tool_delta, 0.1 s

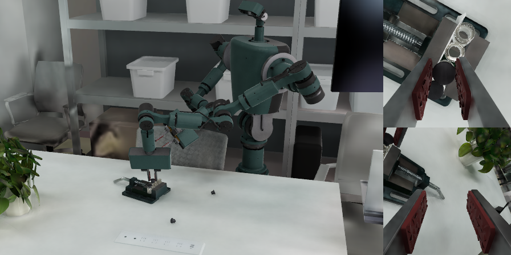R -128 699 1725, -77 42 -49, -60 -73 32, 32. L -153 787 1583, 2 93 36, 100 -1 -4, 17. Camera 870, 0 34 94, 100 0 0

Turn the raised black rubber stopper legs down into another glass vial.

R500500500500500500499 L499500502501500500483
